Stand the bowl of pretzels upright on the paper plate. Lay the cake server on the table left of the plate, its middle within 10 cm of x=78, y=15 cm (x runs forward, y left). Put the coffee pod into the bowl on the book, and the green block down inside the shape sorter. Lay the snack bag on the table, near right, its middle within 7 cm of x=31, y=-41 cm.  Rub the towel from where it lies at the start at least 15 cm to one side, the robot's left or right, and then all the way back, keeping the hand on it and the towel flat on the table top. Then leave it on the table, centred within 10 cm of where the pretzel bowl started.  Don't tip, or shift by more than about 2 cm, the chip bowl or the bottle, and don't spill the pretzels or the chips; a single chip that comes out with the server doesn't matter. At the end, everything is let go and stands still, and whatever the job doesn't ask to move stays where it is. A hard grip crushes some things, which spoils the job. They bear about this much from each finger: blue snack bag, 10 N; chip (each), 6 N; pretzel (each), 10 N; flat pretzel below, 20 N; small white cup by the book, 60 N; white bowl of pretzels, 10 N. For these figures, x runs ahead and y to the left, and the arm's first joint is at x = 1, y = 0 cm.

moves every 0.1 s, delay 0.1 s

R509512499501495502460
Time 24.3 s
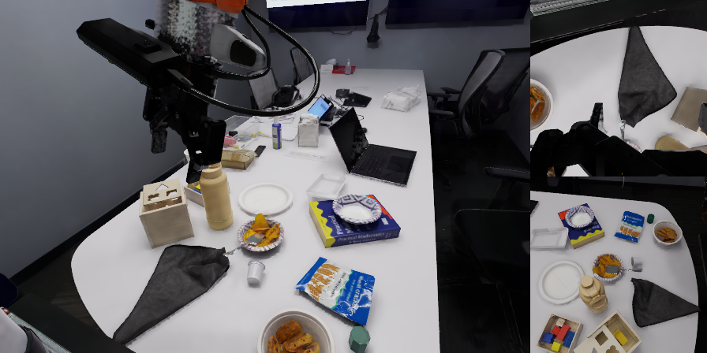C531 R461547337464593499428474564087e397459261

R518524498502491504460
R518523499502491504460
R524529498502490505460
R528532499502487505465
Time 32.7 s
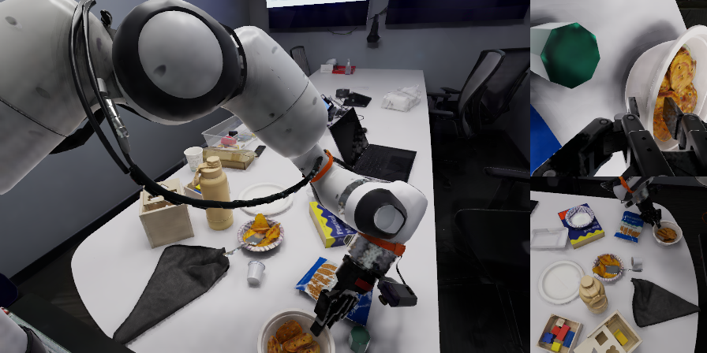C531 R519642326444574463438433459030e470511331

R501502501
R501502501
R501502501
R501502501
R501502500
R501502500
R501502500
R501502500
R501502500
R502501500
R502501501
R502500501
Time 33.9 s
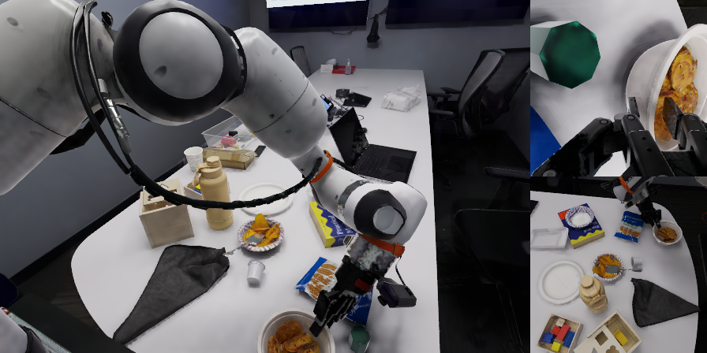C531 R519642326444574463438433459030e470512331

hold
hold
hold
hold
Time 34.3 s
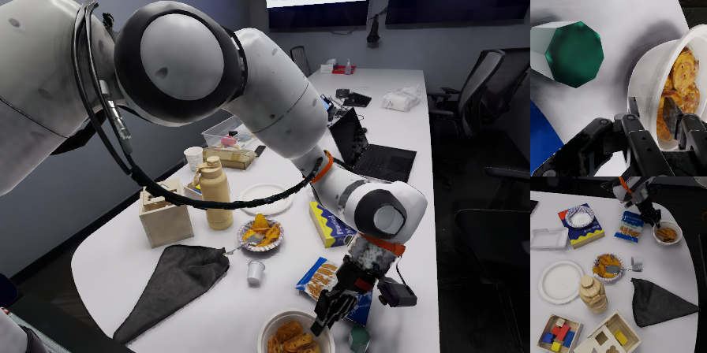C531 R519643326444574463438433459030e470512331

hold
R499499500500501500479
R499499500500501500479
R499499500500501500483
R499499500500500500492
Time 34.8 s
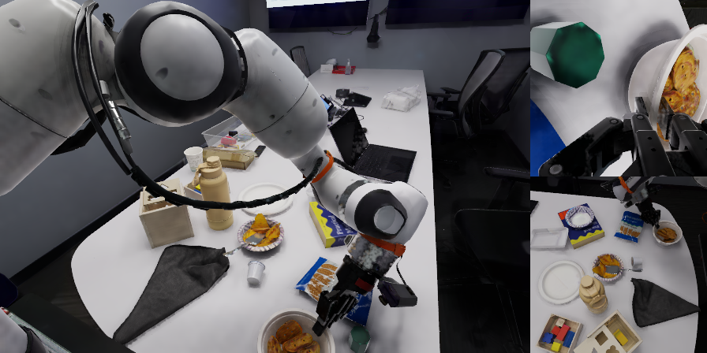C531 R520643326444574463438433459013e470512331

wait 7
R497502498
R495505497
R494507496
R493509495
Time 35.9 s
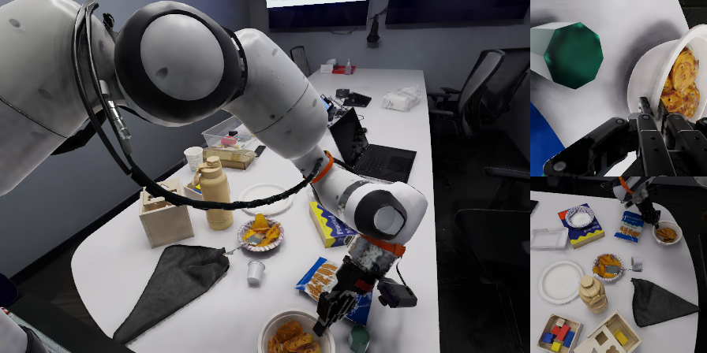C531 R519643326444574463438433459009e470512331

R494509496
R494510496
R492512495
R492513495
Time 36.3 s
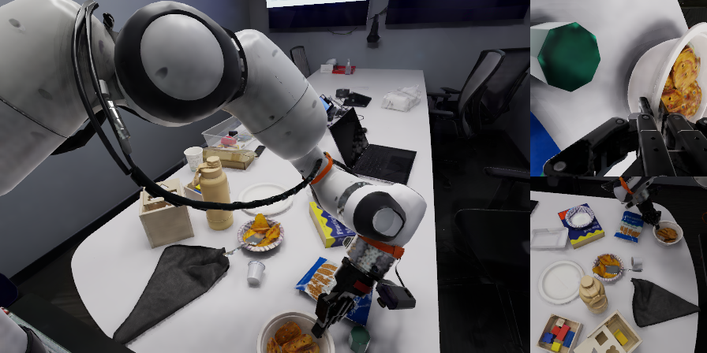C531 R518643325444574463438433459009e470512331

R492513495
R492512495
R493511495
R493511496
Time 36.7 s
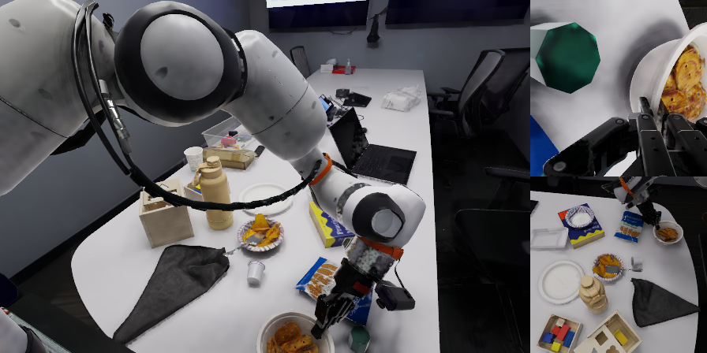C531 R518644325444574463438433459009e470511331

R493511496
R494510496
R494510496
R494510496
R497501498
R500491500501500498500
R501478501502500497500
R503465502503500496500
R502444501504500494500
R500428499504500493500
R497428497504499493500
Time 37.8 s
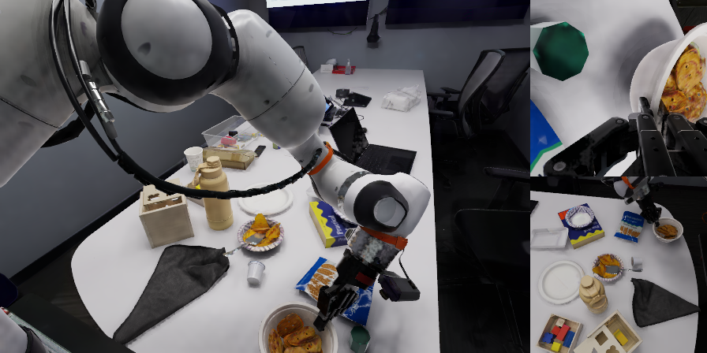C531 R520636326446577465436436459009e468505330

R493434496504499494500
R491456495502499496500
R490476494
R492491493
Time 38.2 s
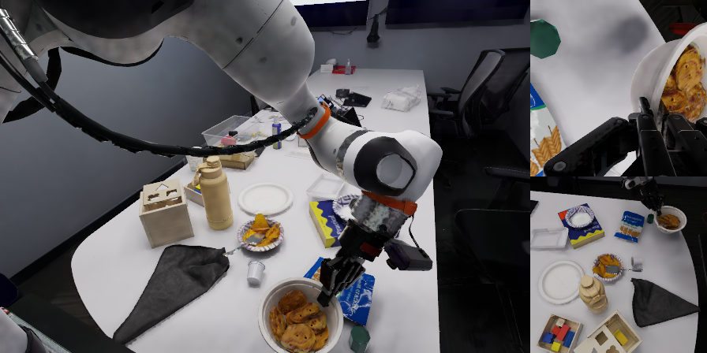C531 R520618327450581469432441456009e462491327

R494498492
R497499493
R500498494
R501497496
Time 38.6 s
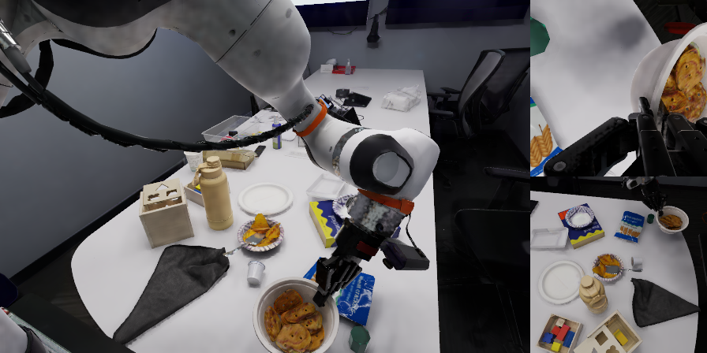C531 R519618326450580468433441456009e460489326

R501496498
R500496499
R500498500
hold
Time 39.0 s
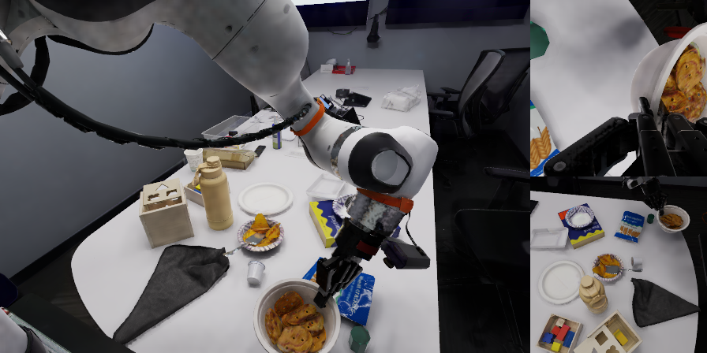C531 R519617325451581468432441455009e460488326

hold
hold
hold
hold
hold
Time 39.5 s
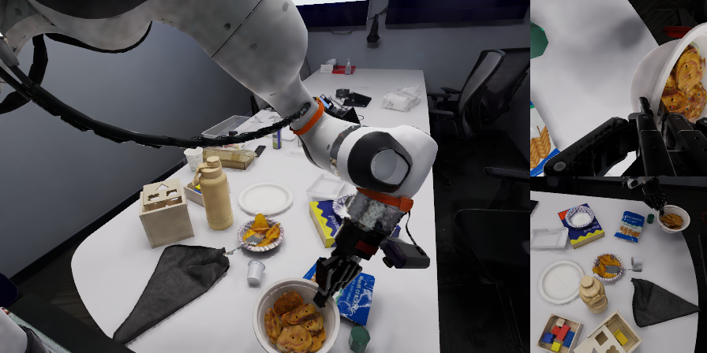C531 R519616325451581468432441456009e460488326

R499501512500504500500
R497502524500508500500
R495502538501512501500
R494502550501516501500
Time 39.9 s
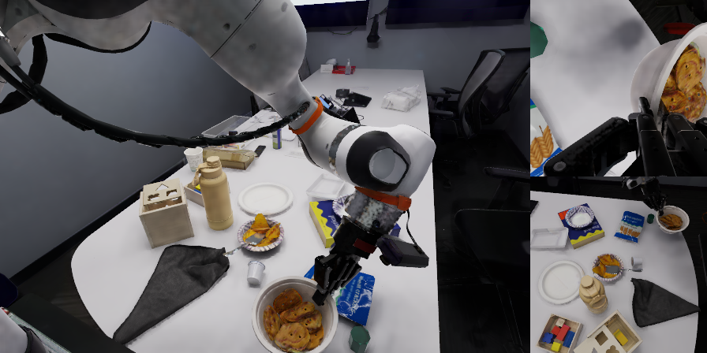C531 R518616328451581469430442459009e459488326

R494502554501517502500
R494502556501518503500
R494504556501519503500
R495504555501519503500
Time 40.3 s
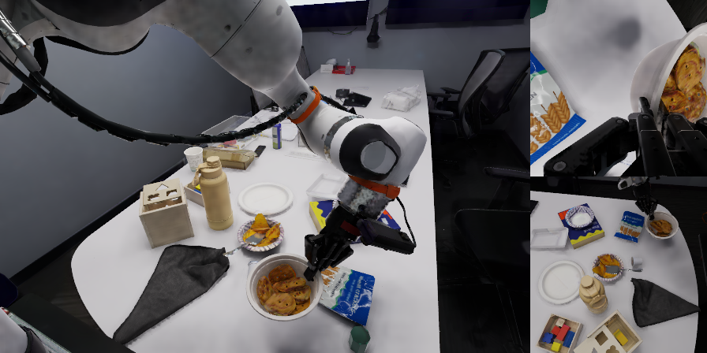C531 R515616342448582477423443471009e459489328

R497504542501514503500
R497504542501514504500
R496503545501515504500
R495503552502517504500
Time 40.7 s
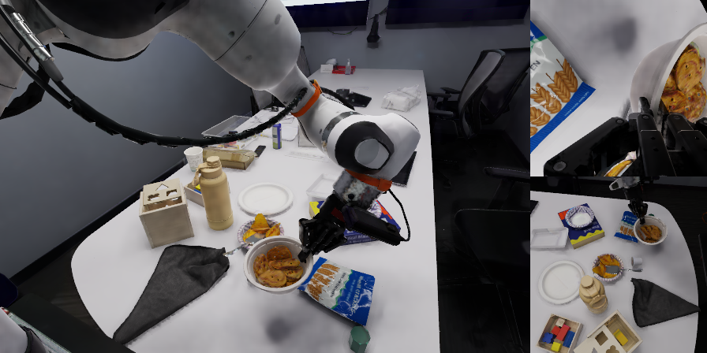C531 R514617354445582486419443483009e459491330

R496503542502513503500
R496503543501514503500
R495503546501515503500
R495504552502517503500
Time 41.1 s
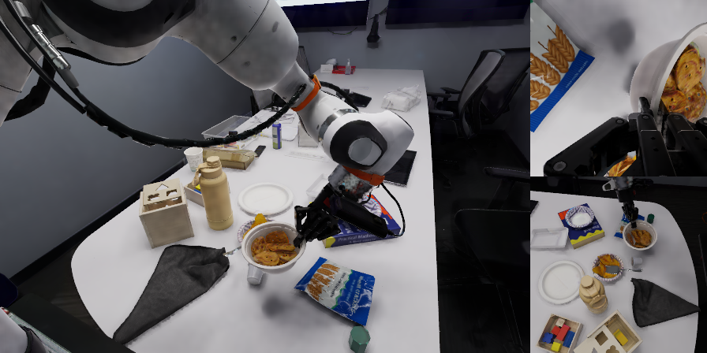C531 R511617367443582495418443496009e459493331

R497504542502513503500
R498505544502513502500
R499506547502515502500
R498506553502517501500
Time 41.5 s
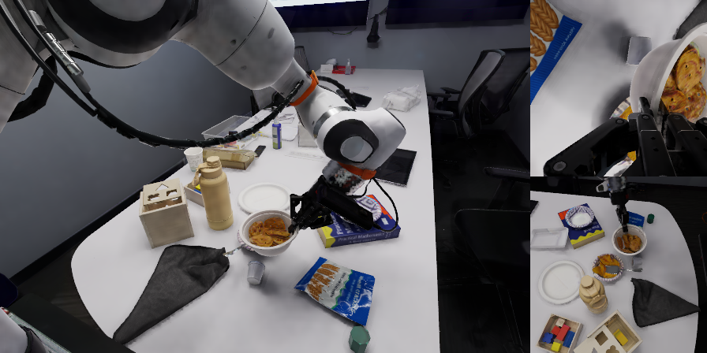C531 R509616377442582502419442506009e459494333

R499506543502513501500
R498506544502513501500
R498506547502515502500
R497506553502517502500
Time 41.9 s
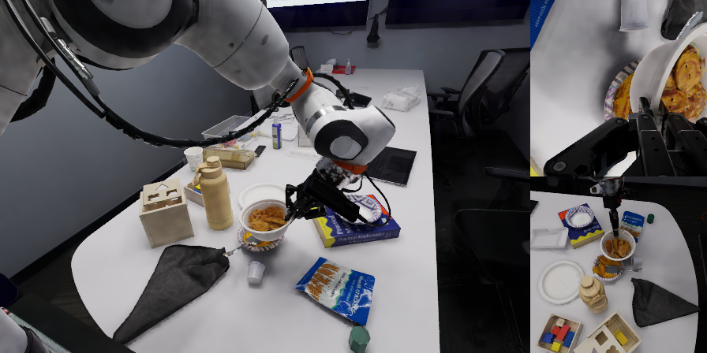C531 R508617389444582510420443517009e458495335

R499506543502514502500
R498506544502514502500
R498506547502515502500
R498505553502517501500
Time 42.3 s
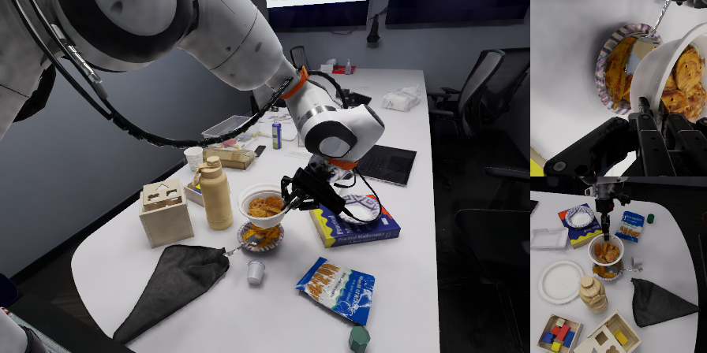C531 R506617401445582518423443528009e457496337

R499505543502513501500
R498505545501513501500
R498505547502515502500
R498505553502517502500
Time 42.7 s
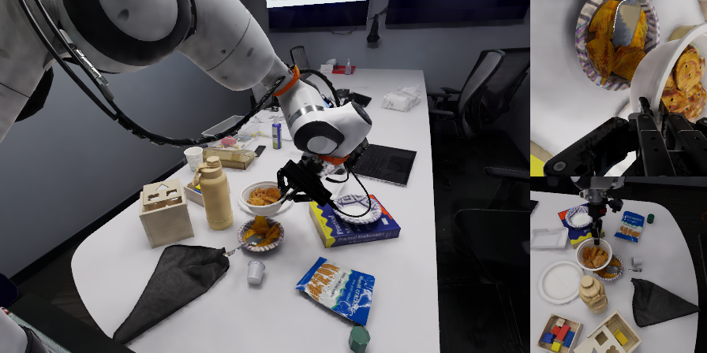C531 R504617412449582526427443539009e455497339

R499506542502513502500
R498506544502513502500
R498506547502515502500
R498506553502517502500
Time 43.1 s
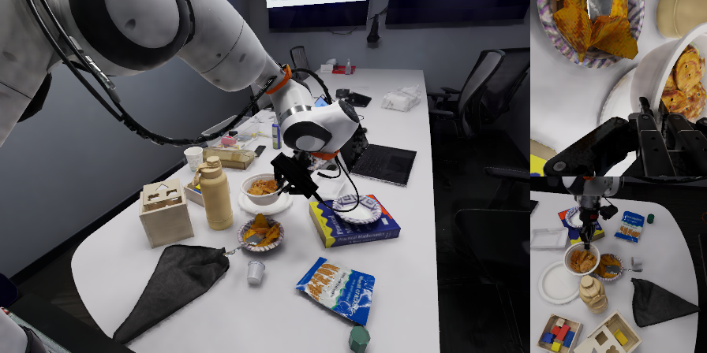C531 R503617424453582533433443548009e453498342

R499506543502513502500
R498510544502515502500
R499514546502517502500
R499515545502517502500
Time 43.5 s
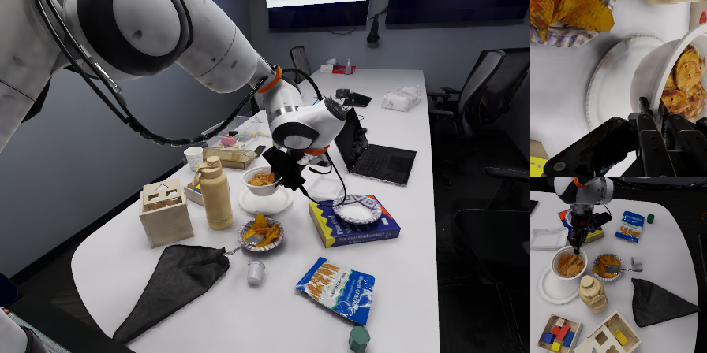C531 R501618436459582539441443558009e451500345

R498525542502514502500
R499534540502512502500
R500538536502510502500
R502542528502507502500
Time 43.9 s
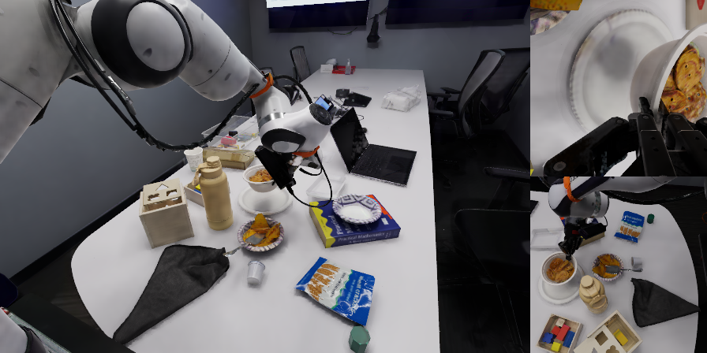C531 R499623446465582544450443565009e450505349

R504542521502504501500
R505538516503502501500
R505532514503502502500
R505523513503501502500
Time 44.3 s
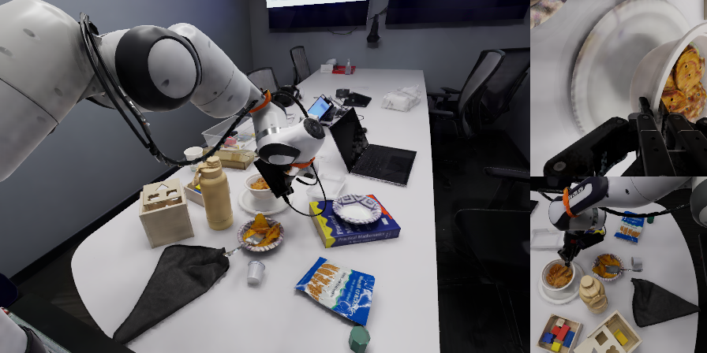C531 R499634449467583545452444567009e450513352

R504519512504501502500
R504516511504501502500
R504516510504501502500
R503515509504501502500
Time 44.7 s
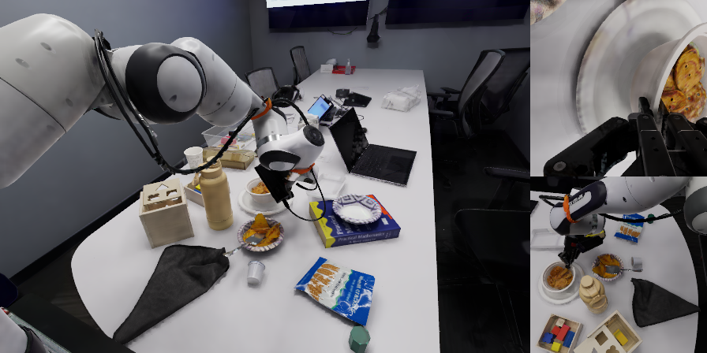C531 R499639450467583545452444568009e451518353

R503515508504501502500
R503514508504501502500
R503515507504501502500
R503514507504501502500
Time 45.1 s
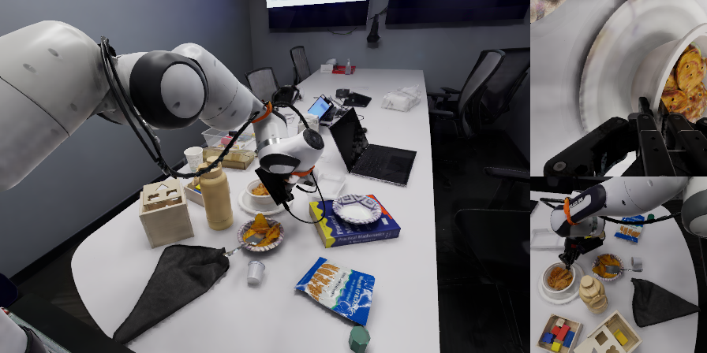C531 R500641451467583545452444568009e451520353

R502513507503501502500
R501512507503500502500
R501512507503500502521
R501511506503500502521
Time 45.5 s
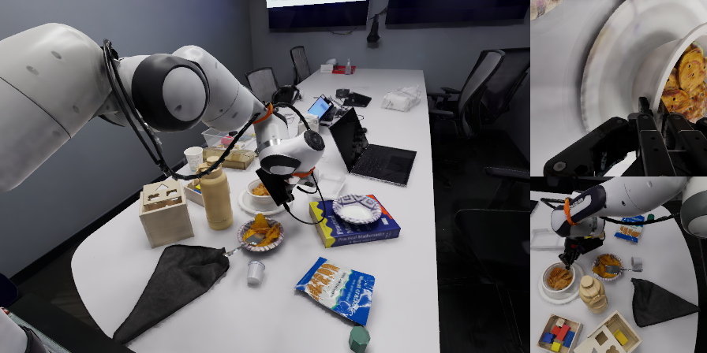C531 R500641451467583546452444568011e452521353

R501511505503500502518
R501508505503500502508
R502504504
R502500502
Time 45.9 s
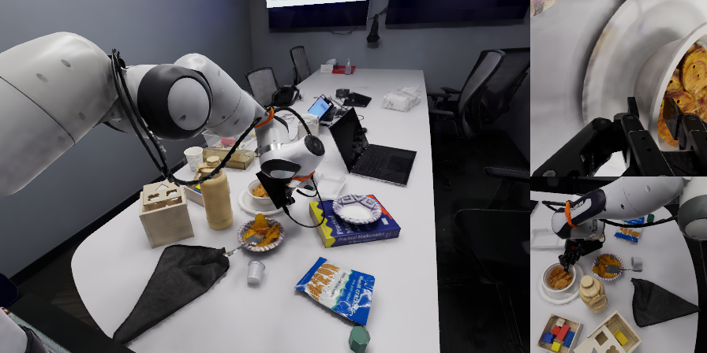C531 R500645452466582547454442567030e452524353

R500497501
R498496500
R497497499
R497498498
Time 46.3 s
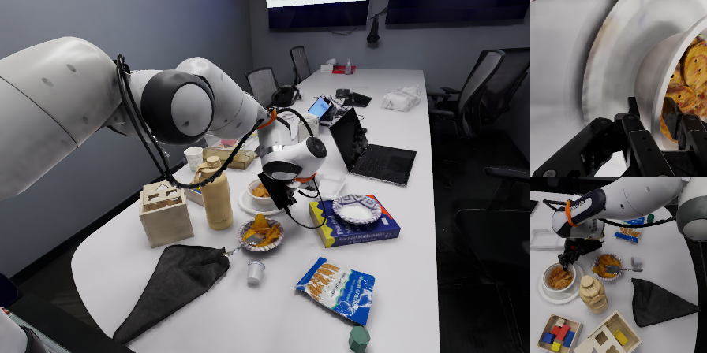C531 R501645453466581548454441566029e453525353

R497499498
R498499498
R499499498
R499499498
